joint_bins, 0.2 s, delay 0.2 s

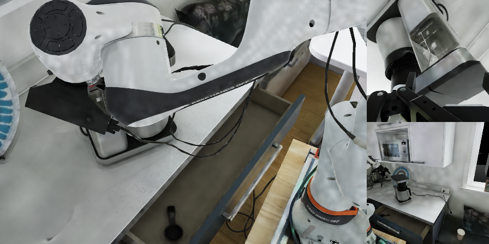R joints 26 -6 7 -109 -38 108 120, 553 191 539, 42 -42 -80, 90 31 31, 88. Camera 96 567 1057, 33 -56 -76, -86 -51 0

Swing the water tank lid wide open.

126 132 126 129 127 132 127 255
